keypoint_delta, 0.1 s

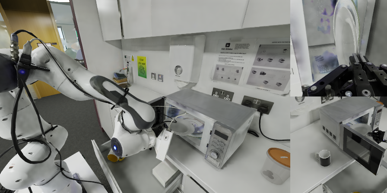R 120 454 518, 68 35 64, -26 94 -24, 5. Camera 593, -1 42 91, 100 3 0

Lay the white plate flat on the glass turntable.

R538509536504506491505497493
